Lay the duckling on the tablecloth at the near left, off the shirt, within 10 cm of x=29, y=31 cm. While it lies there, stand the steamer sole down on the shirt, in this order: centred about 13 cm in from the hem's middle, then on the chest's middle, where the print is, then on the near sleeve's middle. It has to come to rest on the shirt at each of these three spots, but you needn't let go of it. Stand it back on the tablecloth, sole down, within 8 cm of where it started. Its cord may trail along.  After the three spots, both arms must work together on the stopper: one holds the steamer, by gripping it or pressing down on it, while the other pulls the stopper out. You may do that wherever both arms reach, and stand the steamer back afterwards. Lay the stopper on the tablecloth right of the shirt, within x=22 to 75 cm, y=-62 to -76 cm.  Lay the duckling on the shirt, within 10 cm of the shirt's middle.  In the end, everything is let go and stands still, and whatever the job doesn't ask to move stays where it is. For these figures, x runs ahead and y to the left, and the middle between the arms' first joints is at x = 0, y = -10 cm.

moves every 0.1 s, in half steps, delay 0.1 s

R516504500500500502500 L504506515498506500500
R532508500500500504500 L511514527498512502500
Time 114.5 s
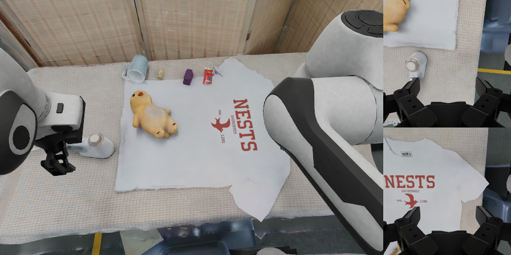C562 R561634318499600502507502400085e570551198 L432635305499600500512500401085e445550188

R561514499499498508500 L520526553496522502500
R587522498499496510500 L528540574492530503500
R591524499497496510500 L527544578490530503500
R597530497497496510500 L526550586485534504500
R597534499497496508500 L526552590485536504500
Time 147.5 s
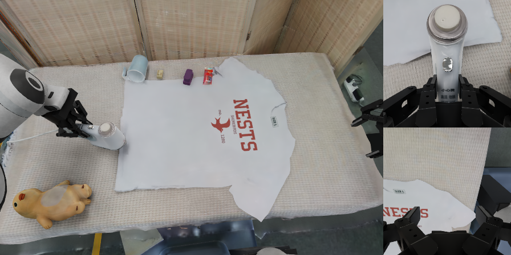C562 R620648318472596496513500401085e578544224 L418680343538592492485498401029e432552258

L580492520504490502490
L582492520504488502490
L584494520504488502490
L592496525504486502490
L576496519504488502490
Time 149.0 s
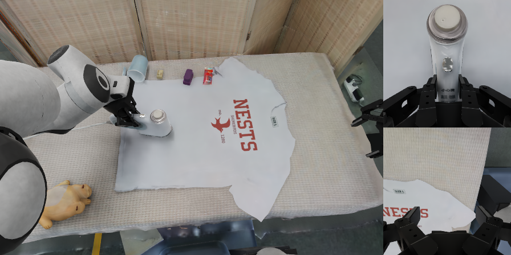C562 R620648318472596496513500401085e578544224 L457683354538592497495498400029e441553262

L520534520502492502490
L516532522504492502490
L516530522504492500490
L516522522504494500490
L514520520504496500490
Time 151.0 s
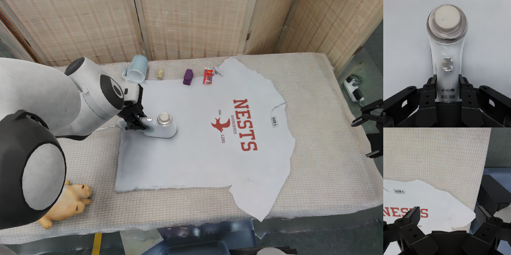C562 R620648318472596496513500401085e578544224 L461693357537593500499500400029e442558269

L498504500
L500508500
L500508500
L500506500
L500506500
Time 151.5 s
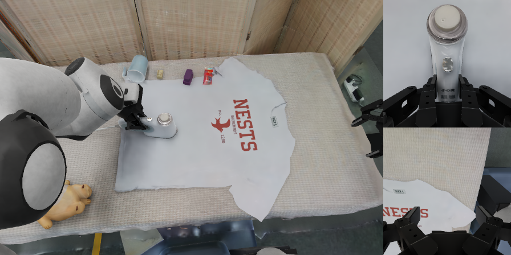C562 R620648318472596496513500401085e578544224 L461693357537593500499500400029e442558269

L500506500
L500506500
L500506500
L500506500
L500506500
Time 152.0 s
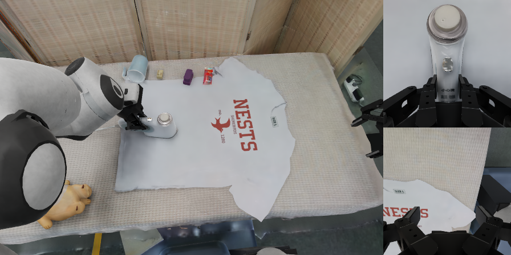C562 R620648318472596496513500401085e578544224 L461694357537593500499500400029e442558269

L500506500
L500506500
L500506500
L500506500
L500488500
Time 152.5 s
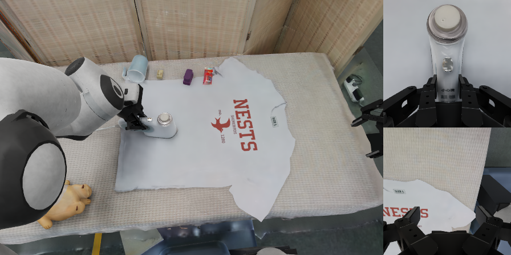C562 R620648318472596496513500401085e578544224 L461694357537593500499500400029e442558269

L500470500
L516442500
L530416500
L557414499
L575418493
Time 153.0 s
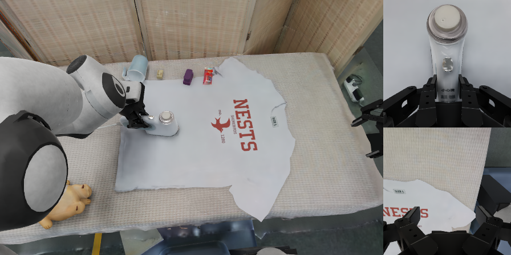C562 R620648318472596496513500401085e578544224 L463691359537593501498502400029e443557269

L586432486494498501490
L589446482494498501490
L586458484494498503490
L582462488496496504490
L581466494498496504490
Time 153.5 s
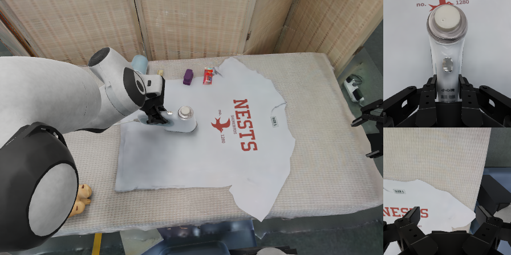C562 R620648318472596496513500401085e578544224 L482686359539592500499501400029e448556267

L581468497498496504490
L580470501498496504490
L582474506498496504490
L583478510497496506490
L583480510497496506490
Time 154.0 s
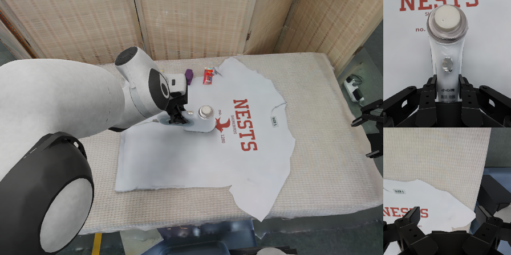C562 R620648318472596496513500401085e578544224 L502684358540592500501500400029e453557267

L583482512499496506490
L585480514499496506490
L583480514499496506490
L583478516499496506490
L585478516499498506490
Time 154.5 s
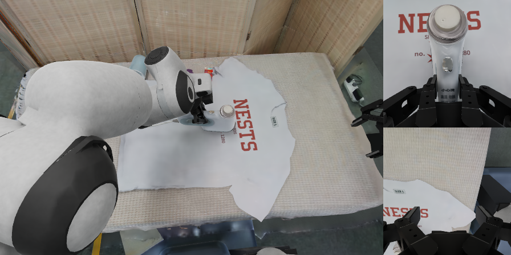C562 R620648318472596496513500401085e578544224 L518684358539592500502499400029e459560269

L582478518501498506490
L580486518502496504490
L572492519502496504490
L548492518502496504490
L528500517501496506490
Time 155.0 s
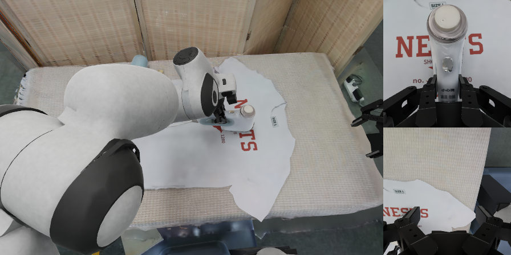C562 R620648318472596496513500401085e578544224 L536685359539592500502499400029e465564272

L514506518501496506490
L502498518501498506490
L498500516
L496500516
L496498514
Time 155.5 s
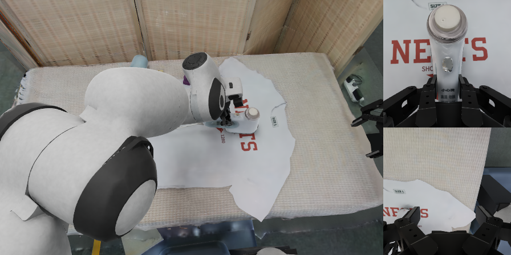C562 R620648318472596496513500401085e578544224 L540691359539592500503499400029e468568275

L496492514
L497490512
L494488513
L494490513
L493496511
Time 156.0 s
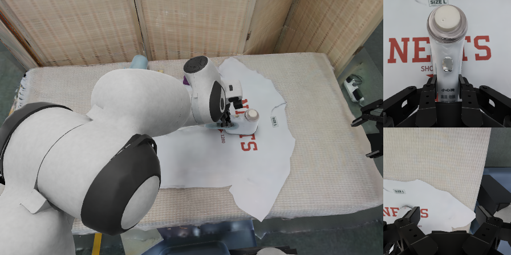C562 R620648318472596496513500401085e578544224 L540694360539592500504499400029e469570277

L493500511
L493500511
L493500511
L491500511
L491500511
L491500511
L491500509
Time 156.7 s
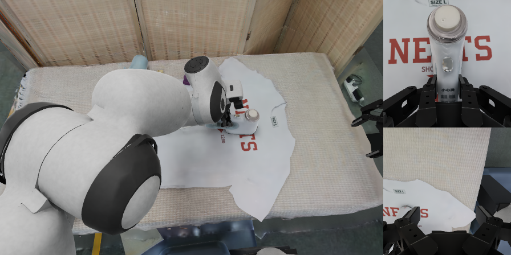C562 R620648318472596496513500401085e578544224 L541694360538592501503499400029e469570277

L491500507
L491500505
L492500503
L492500501
L496500500
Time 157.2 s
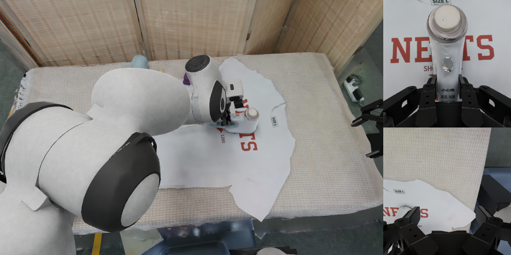C562 R620648318472596496513500401085e578544224 L540694361537593501504500400029e469570277

L502500496
L504500496
L504500496
L502500496
L502500496
